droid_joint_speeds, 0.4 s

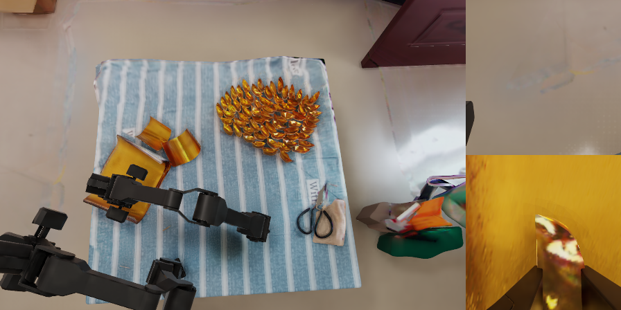R joints 50 120 90 -42 2 7, 303 193 51, 22 20 -95, 68 -73 0, 17. L joints 47 66 73 -47 2 2, 233 398 301, 55 53 -64, 69 -72 -1, 86. Camera 13 -69 1062, 24 -12 -96, -44 -90 0

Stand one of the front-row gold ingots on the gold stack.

[0.00, 0.04, -0.06, 0.08, 0.00, 0.00, 0.69, 0.00, 0.00, 0.00, 0.00, 0.00, 0.00, 0.00]
